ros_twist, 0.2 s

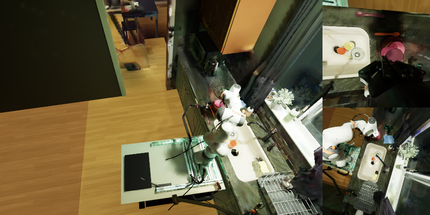R 303 494 183, 1 11 -99, -6 99 11, 3. Camera -558 -589 1702, 7 60 -80, 99 -12 0

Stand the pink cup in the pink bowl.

twist: {linear: {x: 0.005, y: 0.132, z: -0.011}, angular: {x: 0.00, y: 0.00, z: 0.00}}
gripper: {position: 0.000}
